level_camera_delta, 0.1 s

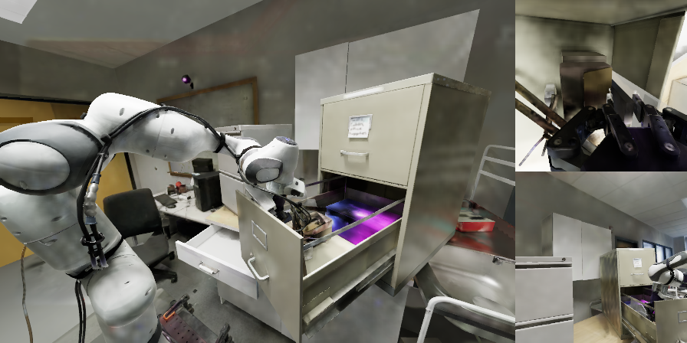R 42 353 598, -12 94 30, -49 -32 81, 30. Camera 639, -1 24 97, 100 5 0

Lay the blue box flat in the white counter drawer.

R504506497485498494501
